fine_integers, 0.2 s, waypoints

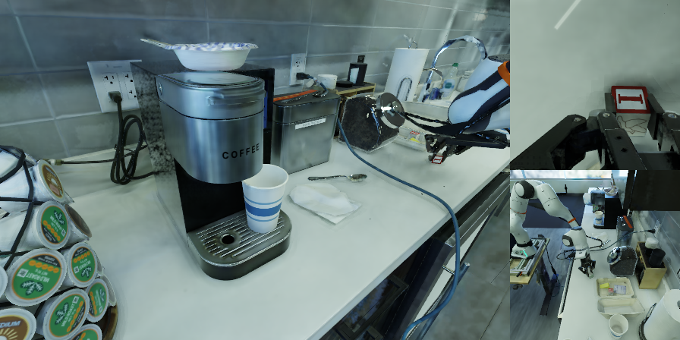R 604 -307 20, 23 -28 -93, 75 66 -1, 30. Camera 334 633 387, 72 -50 -49, -56 -83 1
60361,-30657,1970,11559,25500,-2348,2982

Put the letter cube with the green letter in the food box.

60536,-30656,1786,11521,25410,-2277,39
